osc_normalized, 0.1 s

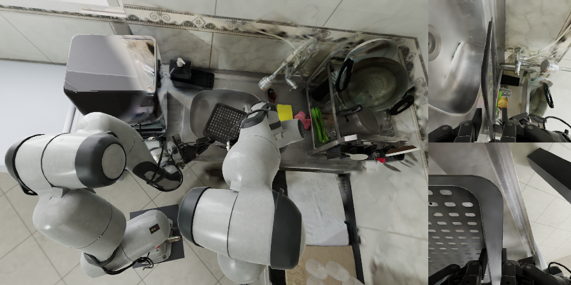R 311 -211 111, 14 53 -83, -84 51 19, 22. L 348 -123 106, 40 -91 -12, 17 -6 98, 30. Camera 97 -13 1014, 25 -12 -96, -16 -98 8

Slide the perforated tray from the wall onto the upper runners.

[0.000, 0.000, 0.000, 0.000, 0.000, 0.000, 0.99, 0.000, 0.000, 0.000, 0.000, 0.000, 0.000, 0.32]
